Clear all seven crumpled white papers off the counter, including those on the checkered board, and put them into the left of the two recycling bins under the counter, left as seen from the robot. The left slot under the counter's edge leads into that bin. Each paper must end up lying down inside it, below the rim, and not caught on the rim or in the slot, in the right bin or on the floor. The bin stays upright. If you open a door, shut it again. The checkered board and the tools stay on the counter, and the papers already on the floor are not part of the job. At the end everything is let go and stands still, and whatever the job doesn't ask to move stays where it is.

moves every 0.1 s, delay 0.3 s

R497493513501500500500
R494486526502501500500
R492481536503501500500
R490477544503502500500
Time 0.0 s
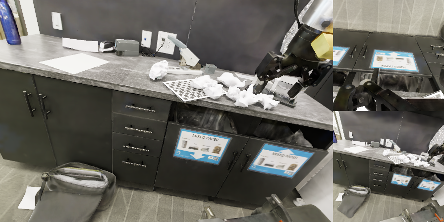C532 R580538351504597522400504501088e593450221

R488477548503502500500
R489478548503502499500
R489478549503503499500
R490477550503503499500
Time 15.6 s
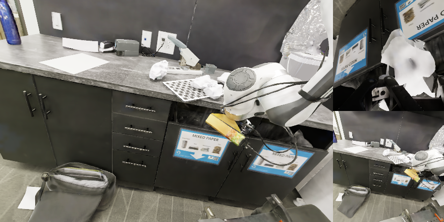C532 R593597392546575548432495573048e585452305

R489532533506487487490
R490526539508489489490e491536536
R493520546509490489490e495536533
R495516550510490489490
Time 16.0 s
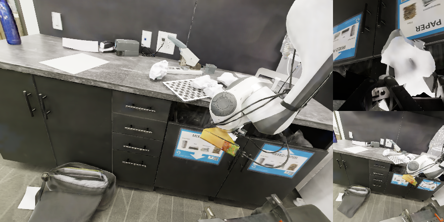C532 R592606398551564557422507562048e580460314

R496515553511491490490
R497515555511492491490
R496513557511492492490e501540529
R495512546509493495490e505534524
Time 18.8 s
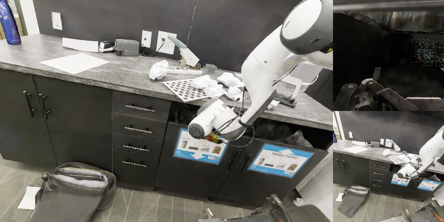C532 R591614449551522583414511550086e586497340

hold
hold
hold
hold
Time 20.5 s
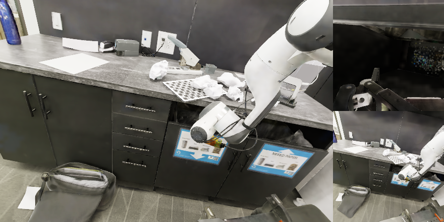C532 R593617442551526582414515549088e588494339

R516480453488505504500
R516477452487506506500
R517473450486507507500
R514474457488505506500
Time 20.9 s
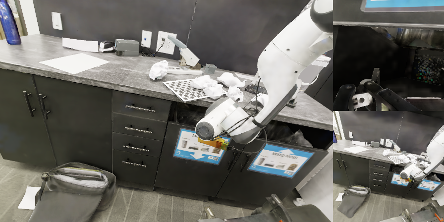C532 R596614431553535577415519550088e593485335

R520462455487508509500
R525452451485510512500
R531440455484513516500
R535430461485515518500
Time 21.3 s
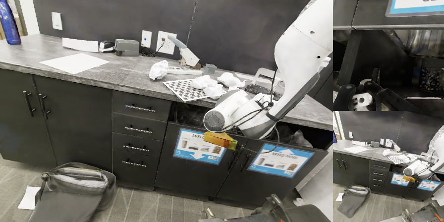C532 R601609421555547569417521552088e596474327

R538428475488517520500
R537431486490518521500
R537439501492518521500
R537446513494518521500
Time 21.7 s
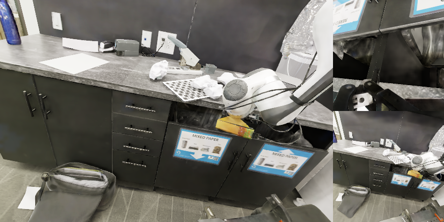C532 R610595412555565553421518559088e599459314

R539451527495518522500
R540453538496518522500
R541455545496516523500
R542458549495516522500
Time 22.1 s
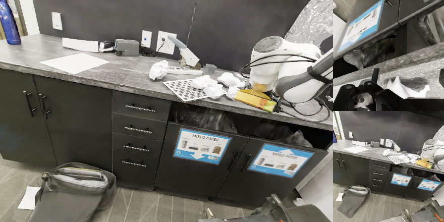C532 R623577412549580535432511572088e602451302

R542462551493515523500
R541465554492514524500
R526479544495510518500
R512492532498506513500
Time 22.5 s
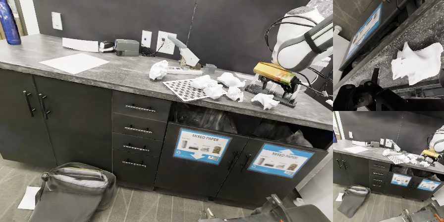C532 R638561422537590522443503582088e607452301

R499503520499503508500
R492505512499502506500
R491501507499502505500
R493498505500503504500
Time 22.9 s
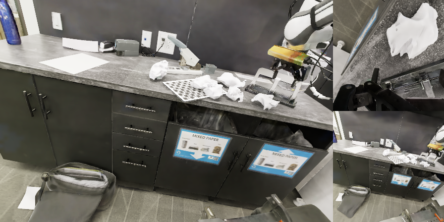C532 R648553432526595515450500587088e614458308

R496497504500502503500
R498499502
hold
hold
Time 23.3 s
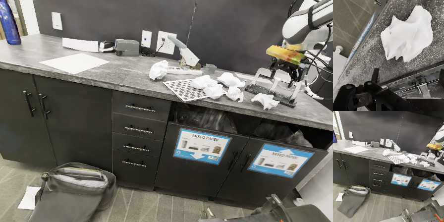C532 R647554434522596514452498587088e615460310

hold
hold
hold
hold
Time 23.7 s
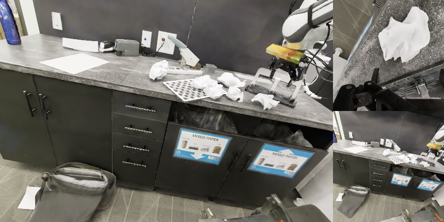C532 R646554434521597514452498588088e615460310

hold
R505514502
R508528504500498499500
R509534506
R511541510501497499500
R513544512502497498500
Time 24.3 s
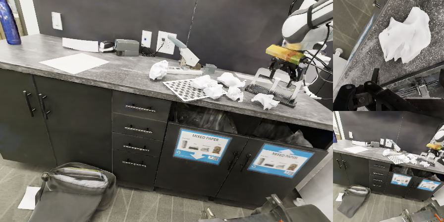C532 R646555434521597513452498588088e616461311

R512535512502497497500
R512533512502498497500
R511530513503498497500
R510526513503499497500
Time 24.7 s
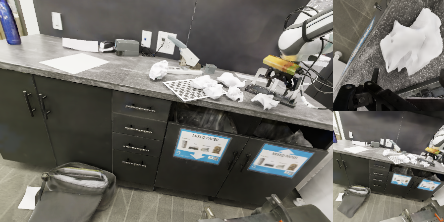C532 R648567434519597512451499587088e619465314

R509523512503499497500
R507515510503500497460
R505507509503500497460e497505506
R504502507503500497460e496502504
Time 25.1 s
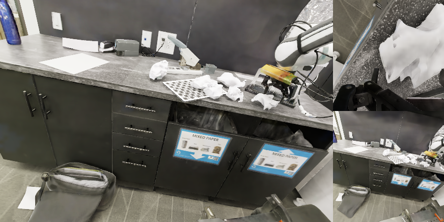C532 R651577436519597512450499586088e621470318

R502499506503500498460
R501499505503500499460
R501500503502501499460
R501501502502501499460
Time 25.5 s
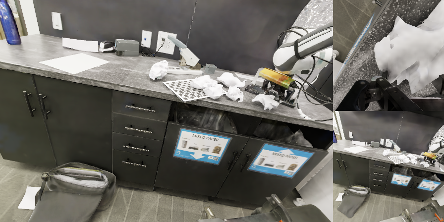C532 R652580437521597513449500586062e621472319

R500501501501501499460
hold
hold
hold
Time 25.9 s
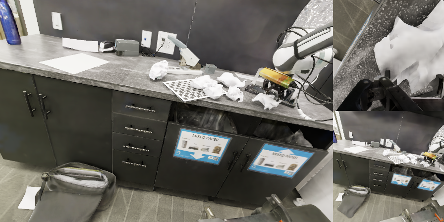C532 R652579438521597514449499586059e621472320

hold
R500492498
R500483497
R499461495
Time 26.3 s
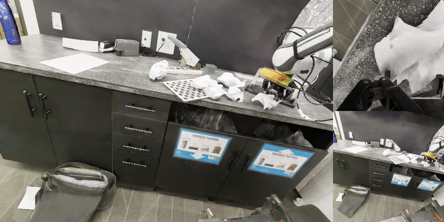C532 R652579438521597514450498587059e620472320

R499441492
R498447491
R496462489
R495481489497499503490
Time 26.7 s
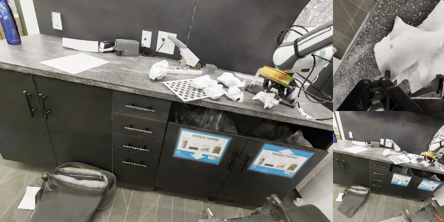C532 R653576439523596516450498587059e620471319

R495495489497499504490
R495499489497498504490
R495499490497498504490
R496496492498498503490
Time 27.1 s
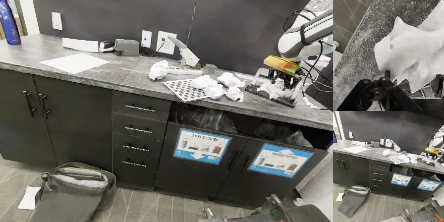C532 R653564439525595517451498587059e618467316

R497495495
R498495496
R499497498
hold
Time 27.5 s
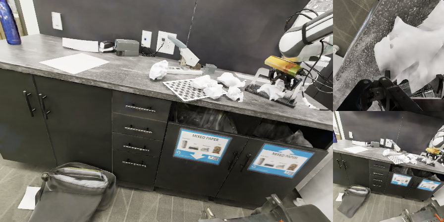C532 R652565437522596515450498587059e619466315

hold
hold
hold
hold
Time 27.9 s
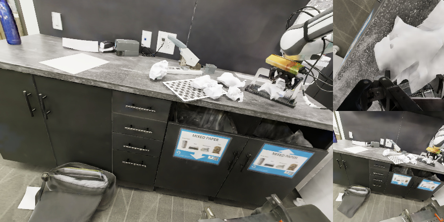C532 R652564436521597515449498586059e618465314

hold
R489503492502499496490
R477505484504497492490
R467506476506495488490
R472503478505497489490
R472502474506497488490
R473501473507496486490
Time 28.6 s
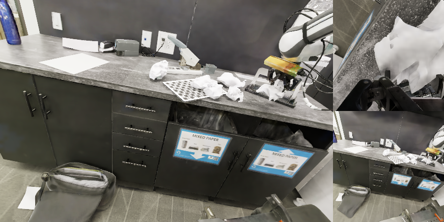C532 R648566435523596516447498585059e617463313

R470502471508495485490
R475502476506496488490
R472503476507496489490
R472503478508495487490
